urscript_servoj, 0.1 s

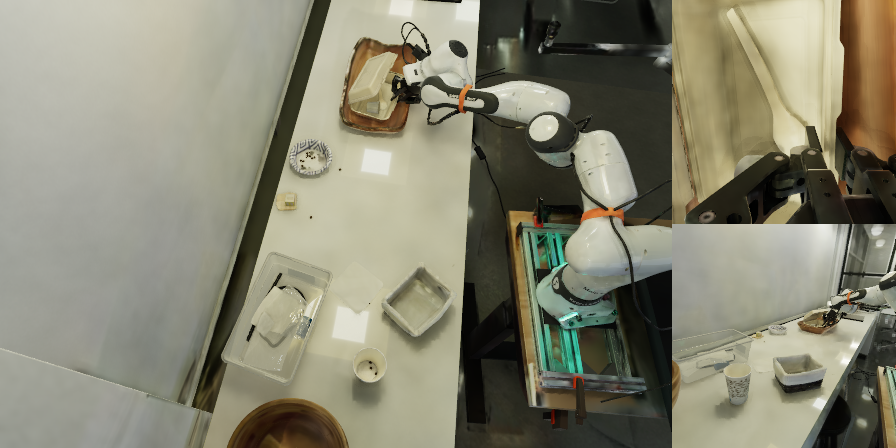R joints -82 81 48 -51 -37 142 -123, 494 -725 50, 46 -18 -87, -81 31 -50, 16. Camera 626 456 1303, 3 -46 -89, -100 -8 0
servoj([-1.4389, 1.4189, 0.8444, -0.8905, -0.6417, 2.4832, -2.1493])
rq_move(210)

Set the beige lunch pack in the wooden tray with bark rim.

servoj([-1.5407, 1.3040, 0.8562, -1.0864, -0.6509, 2.5247, -2.1055])
rq_move(208)
